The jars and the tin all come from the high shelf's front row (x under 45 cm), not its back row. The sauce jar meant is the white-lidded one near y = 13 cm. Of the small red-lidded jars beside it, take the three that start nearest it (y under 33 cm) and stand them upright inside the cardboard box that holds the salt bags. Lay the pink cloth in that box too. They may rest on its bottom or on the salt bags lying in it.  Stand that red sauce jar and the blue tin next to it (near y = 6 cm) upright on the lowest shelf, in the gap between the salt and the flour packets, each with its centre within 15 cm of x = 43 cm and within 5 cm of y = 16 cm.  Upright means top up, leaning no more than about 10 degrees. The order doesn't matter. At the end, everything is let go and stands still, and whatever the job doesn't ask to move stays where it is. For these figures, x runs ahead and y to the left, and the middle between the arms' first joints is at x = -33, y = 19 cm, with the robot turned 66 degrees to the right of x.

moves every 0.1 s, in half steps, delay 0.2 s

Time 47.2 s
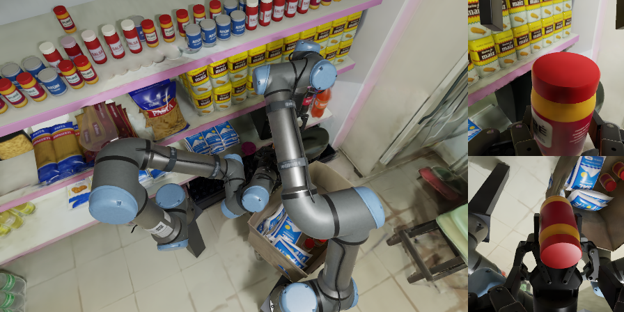C560 R541715392482588456592499462076 L543734396536537585592500461052

R503548495502500500490
R502538498500500500490
R502518498500500500460
R500508500500500500460
R500500500500500500460
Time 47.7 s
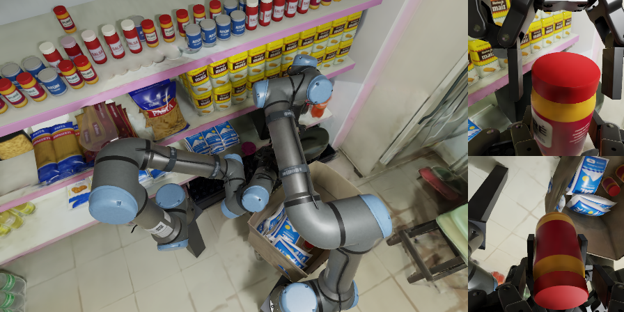C560 R542726391482588456592499462066 L543734396536537585592500461052

R502498500500500500460
R502498500500500500460 L500500500500498500521
R502498500500500500460 L500500502500498502521
L490500475500498502521
L481500450500502500515
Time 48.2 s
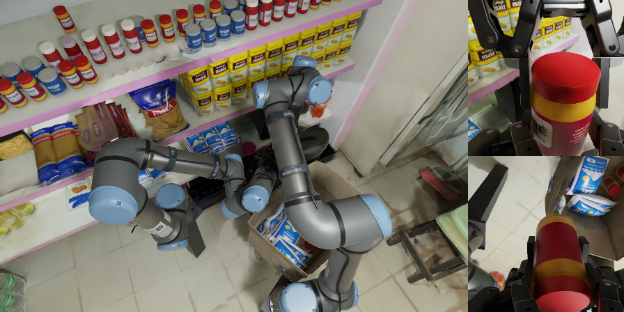C560 R542727391482588456592499462051 L543734396536537586592500461055

R522510501500498500490 L456490432500498498500
R543520504500494500490 L438484436
R574552483500484500490 L409458471500488500500
R587574461500476500490 L389440504500484502500
R598596436500468500490 L375420544500478500500
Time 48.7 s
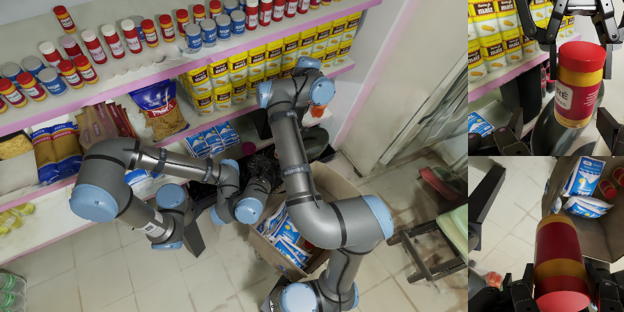C560 R547729391483588456593499464051 L535732386534537586593500463073

R595596430502466502490 L377416556500478500500
R593602426500466500490 L381416571498476498500
R592602424500466500490 L383418575498476500500
R592604424500464500490 L387420585498474500500
R592602424500462502490 L389420588500474500500
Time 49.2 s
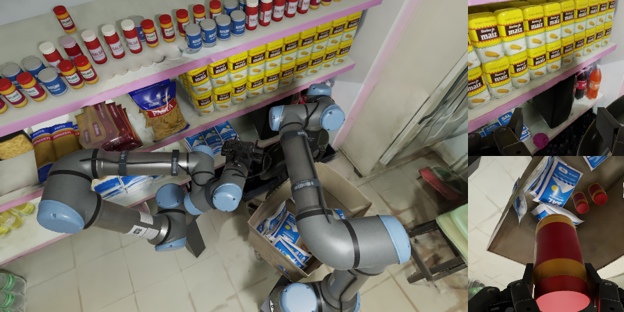C560 R568750377494588453599500487051 L508715396520538590598500479073

R590604425500462500490 L392420594500472500500
R588604425500462500490 L394420596500472500500
R584608425500462500490 L397422599500472502500
R583610430500464500490 L397424601499472504500
R567624442500470500490 L400426603499474508500
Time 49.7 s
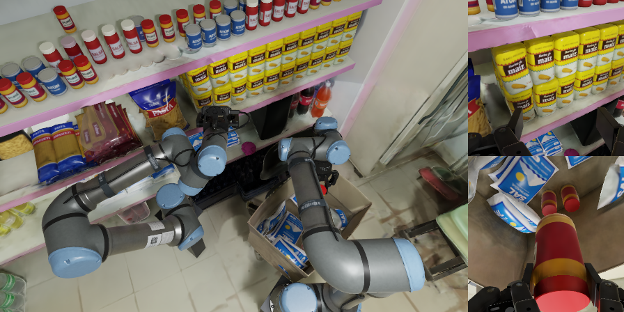C560 R588773360508588454599500516051 L483697416500539592600500500073

R554636454500478500490 L400426605497474510500
R532644471500486500490 L402428609498476512500
R523644479500490500490 L403432613496474513500
R509614491 L405436612496474513500
R505588493 L405438614494474513500
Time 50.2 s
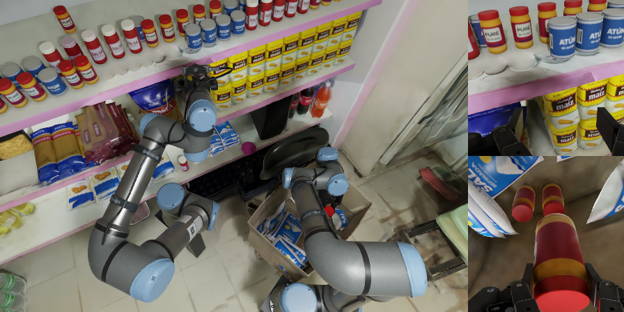C560 R601803349517588456594500535051 L461680440479539590598507520073

R500544500 L405440616493476511500
R500520498 L404444619492474511500
L404452621491474509500
L402456621490474512500
L400466623489474510500
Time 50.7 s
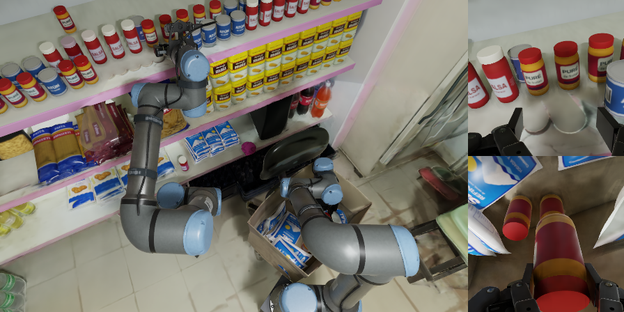C560 R602817348517588456593500536051 L439666466458540581591518538073

L402472621487474508500
L403486617484478504500
L407496610484482502500
L413512597486486498500
L420522588487488494500
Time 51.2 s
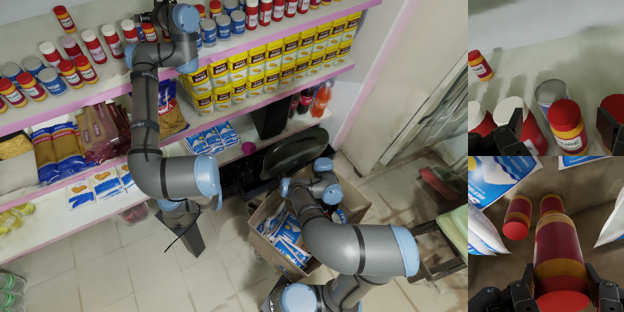C560 R602817348517588456593500536051 L418659492441544568581527553073

L431530570486492490500
L440536561488496488500
L458534542490498489500
L468530533493498493500
L486516516495498497500
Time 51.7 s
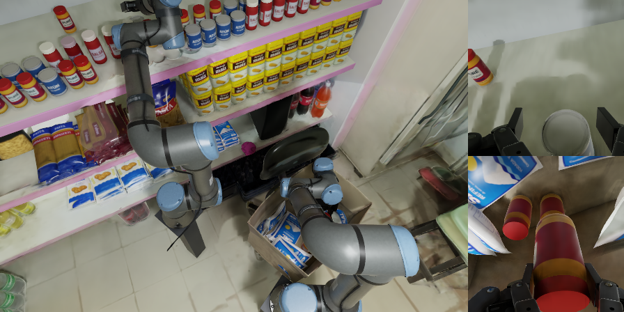C560 R602817348517588456593500537051 L401664509439553559578528555073

L493508507
hold
hold
hold
hold
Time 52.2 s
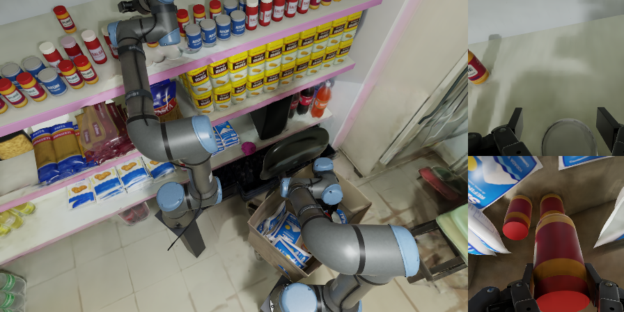C560 R602817348517588456593500537051 L398667512440556557578528555073

R500528500 L500512502493498497500
R500556500 L498522502489496495500
R500606498 L498530502484496490500
R499632496 L498532500486498486500
R499638496 L500530502485500482500
R499624496 L500530502485500482500
R499592496 L500526502486500486500
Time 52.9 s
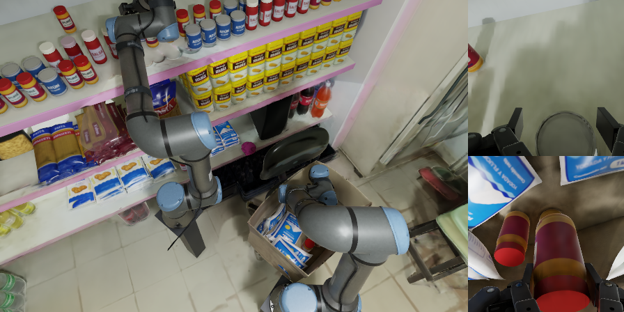C560 R602835348517589457593500537051 L398672512443565550579527554073

R499570496 L500526500488500488500
R499544496 L500522500490500489500
R499534496 L500518498490500489500
R500518498500500500514 L500514498493500491500
R500508498498500500510 L500512498493500493500
